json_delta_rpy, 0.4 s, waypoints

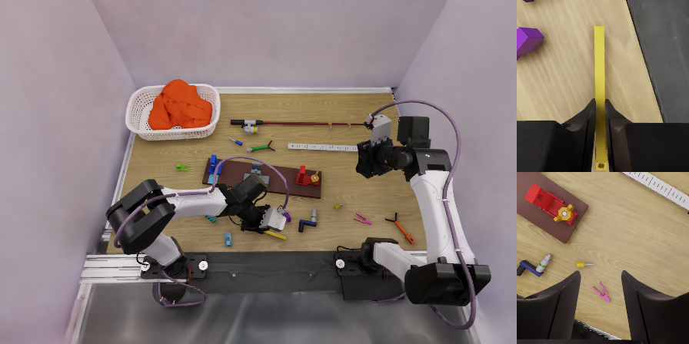R 248 -279 212, 59 28 -76, 42 -91 0, 45. L 111 25 24, -25 -62 -75, -94 34 3, 10. Camera -183 49 938, 49 -1 -87, -1 -100 1

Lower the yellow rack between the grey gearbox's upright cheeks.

{"right": {"position": {"x": 0.1, "y": -0.1, "z": 0.6}, "rotation": {"roll": -0.3, "pitch": 0.2, "yaw": -0.3}, "grip": 0.54}, "left": {"position": {"x": 3.3, "y": -4.8, "z": 12.1}, "rotation": {"roll": -1.5, "pitch": -0.9, "yaw": 0.0}, "grip": 0.00}}
